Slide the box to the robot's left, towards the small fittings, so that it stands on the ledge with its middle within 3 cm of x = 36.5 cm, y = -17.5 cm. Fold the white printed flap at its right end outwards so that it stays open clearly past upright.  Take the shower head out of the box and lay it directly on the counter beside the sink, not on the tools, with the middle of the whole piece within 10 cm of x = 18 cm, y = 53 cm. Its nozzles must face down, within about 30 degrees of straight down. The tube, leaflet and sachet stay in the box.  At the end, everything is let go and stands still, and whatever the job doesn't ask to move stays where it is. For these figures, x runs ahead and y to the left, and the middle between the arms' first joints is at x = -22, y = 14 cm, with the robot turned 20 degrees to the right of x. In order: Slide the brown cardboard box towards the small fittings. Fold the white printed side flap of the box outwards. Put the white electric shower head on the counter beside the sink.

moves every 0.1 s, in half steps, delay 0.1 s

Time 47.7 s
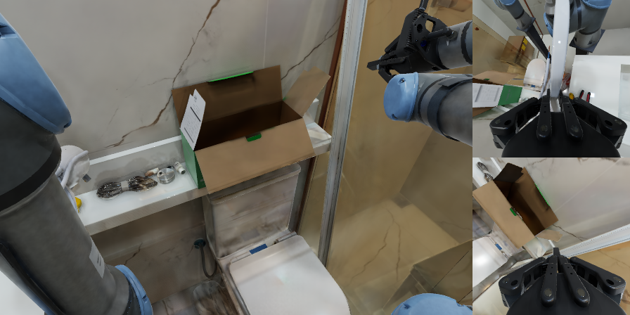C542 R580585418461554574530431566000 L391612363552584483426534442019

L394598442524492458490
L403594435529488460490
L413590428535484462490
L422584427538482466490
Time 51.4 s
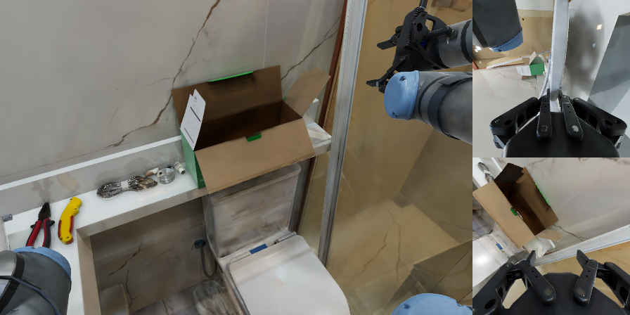C542 R580585419461555574530432567088 L351664319571524567474596493019

L502506501
L502506501
L500506500
L500506500
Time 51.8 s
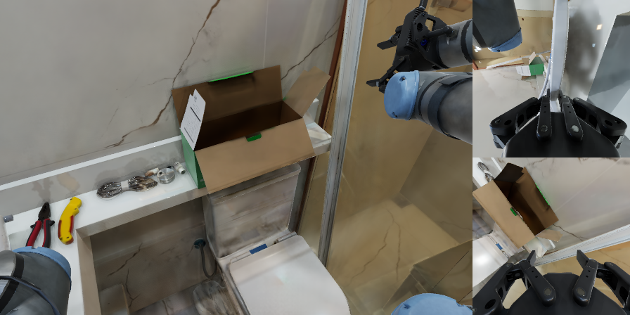C542 R580585419461555574530432567088 L351665320571524567474596493019

L500506500
L500506500
L500506500
L500504500
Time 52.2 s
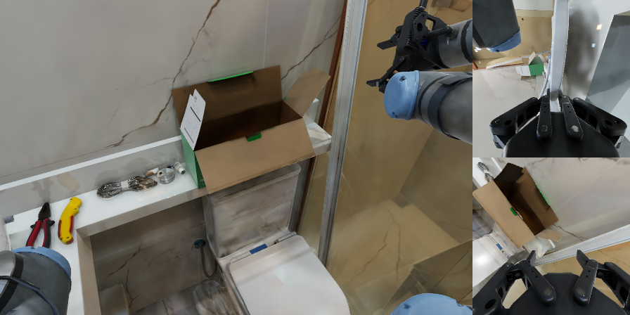C542 R580585419461555574530432567088 L351666319571524567474596493019

hold
hold
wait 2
L500502500501500498540
L500500500501500498540
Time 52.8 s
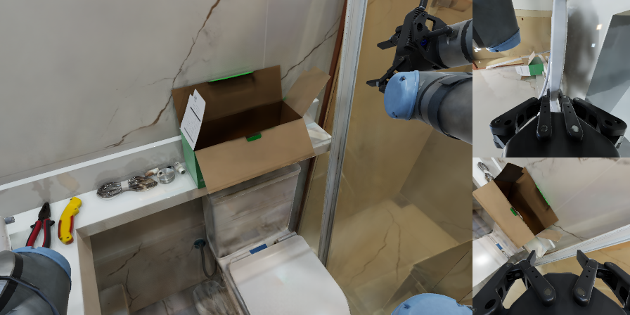C542 R580585419461555574530432567088 L351666320571524567474596493019

L500500500500500500540
L498498499500500500540
L498500499500500500534
L498500499500500500522
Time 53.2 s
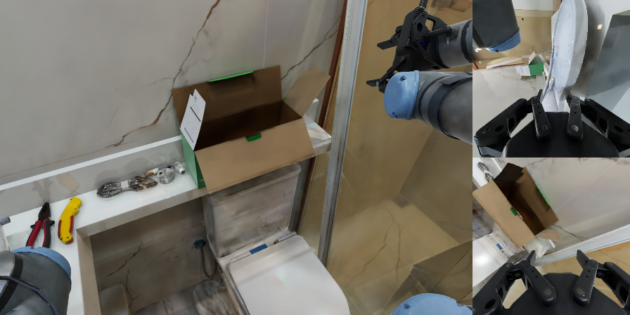C542 R580585419461555574530432567088 L351667319571523567475597493059

L498500499500500500510
hold
L499498497
L497500497
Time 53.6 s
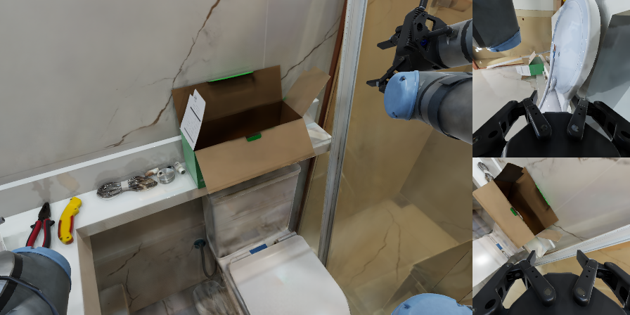C542 R580585419461555574530432567088 L351666319571523567475597493075

L489496489
L482494482
L477492478
L477494478
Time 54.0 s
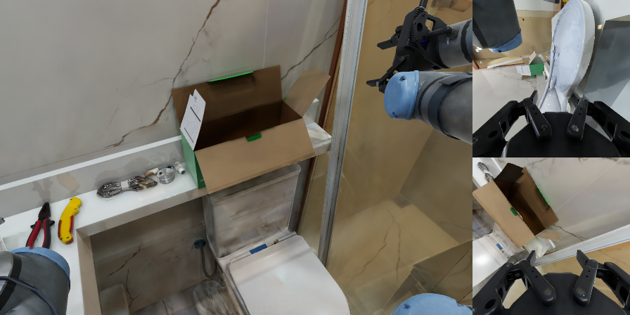C542 R580585419461555574530432567088 L349666317571523567475597493075

L486496488
L483480484
L480462481
L476430475
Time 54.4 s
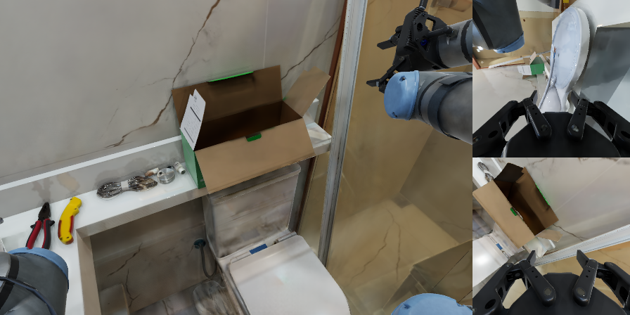C542 R580585419461555574530432567088 L345663314571523567475597493075

L482412482
L484398485
L486398488
L491434490
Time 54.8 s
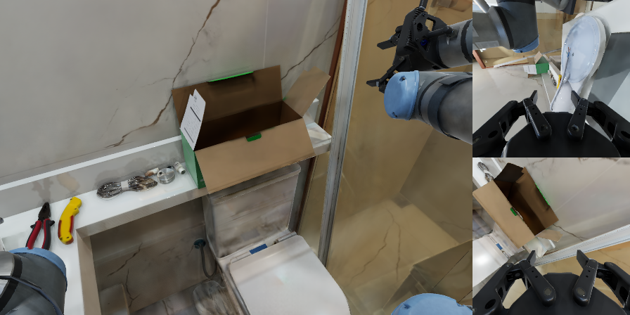C542 R580585419461555574530432567088 L342648311571523567475597493075

L497472497
hold
hold
hold
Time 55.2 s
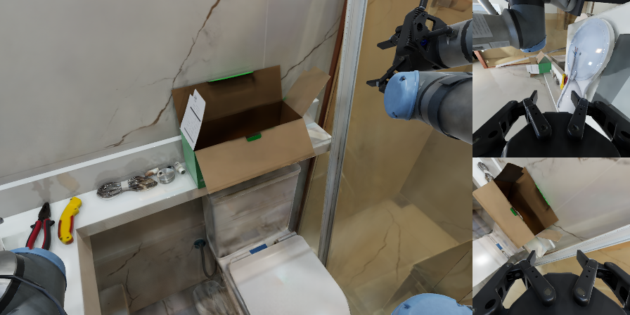C542 R580585419461555574530432567088 L341642310571523567475597493075

hold
hold
hold
hold
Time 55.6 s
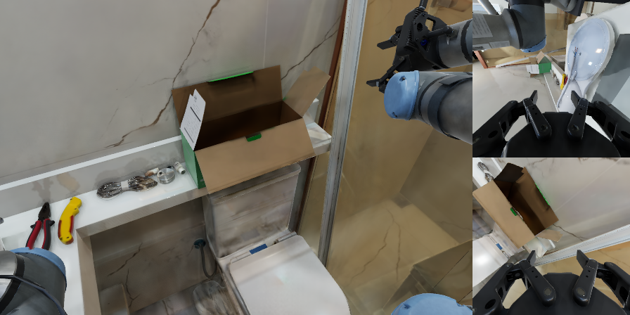C542 R580585419461555574530432567088 L341642310571523567475597493075

hold
hold
hold
hold
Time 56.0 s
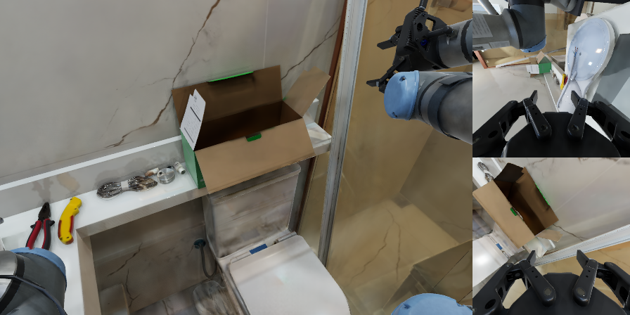C542 R580585419461555574530432567088 L341642310571523567475597493075

hold
hold
hold
hold
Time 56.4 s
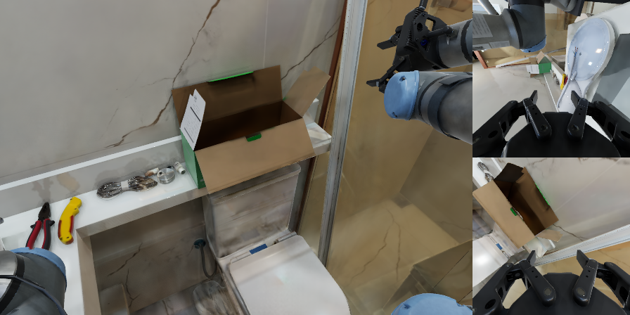C542 R580585419461555574530432567088 L341642310571523567475597493075

done
